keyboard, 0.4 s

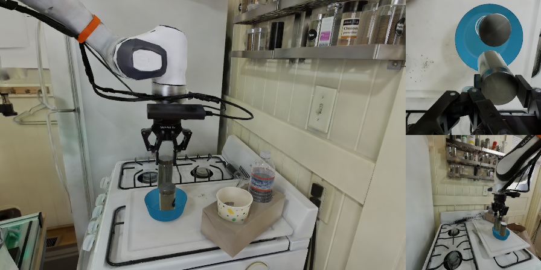R -93 288 604, -4 100 -4, -96 -4 -27, 44. Camera 501, 1 32 95, 100 -5 0

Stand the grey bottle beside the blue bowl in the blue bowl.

> w1 x40
